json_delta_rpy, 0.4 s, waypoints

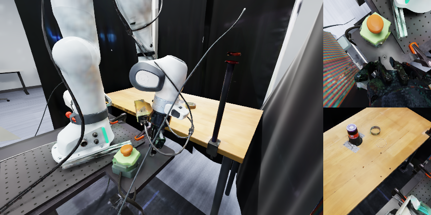R 123 -213 25, -21 14 -97, 54 84 0, 34. Camera -164 -537 383, 66 64 -39, 69 -72 0

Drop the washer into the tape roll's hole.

{"arm": {"position": {"x": -4.7, "y": 7.9, "z": -27.7}, "rotation": {"roll": 0.0, "pitch": 0.0, "yaw": -0.6}, "grip": 0.39}}
